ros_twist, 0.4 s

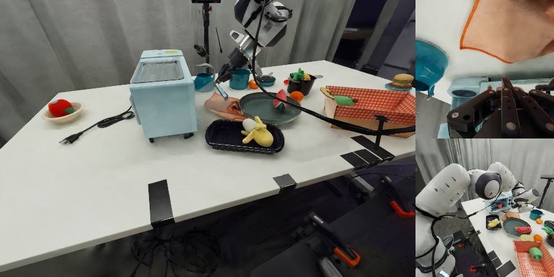R 801 62 94, 27 61 -74, -93 38 -2, 0. Camera 140 393 375, 72 -31 -62, -42 -91 -3

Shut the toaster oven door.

twist: {linear: {x: 0.023, y: 0.093, z: 0.084}, angular: {x: 0.00, y: 0.02, z: 0.01}}
gripper: {position: 0.000}
